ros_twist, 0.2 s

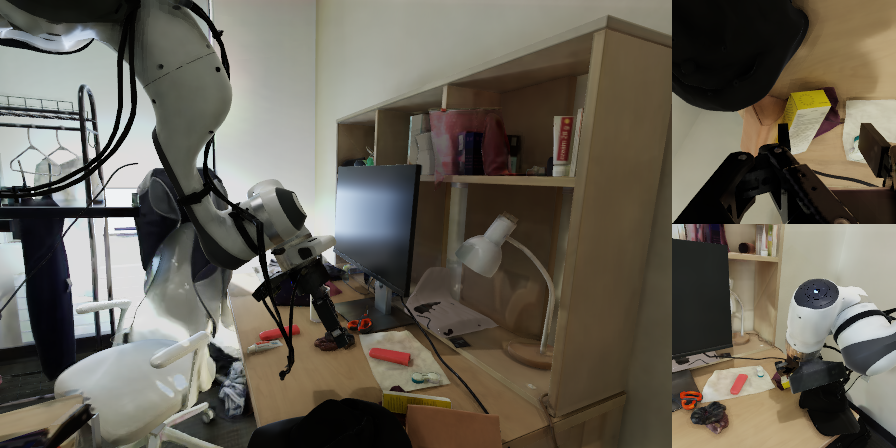R 579 20 157, 31 -39 -87, 49 84 -21, 55. Camera 225 -489 483, 55 82 -15, 83 -55 2

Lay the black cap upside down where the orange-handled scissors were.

twist: {linear: {x: -0.078, y: -0.094, z: -0.024}, angular: {x: -0.07, y: -0.34, z: -0.35}}
gripper: {position: 0.055}
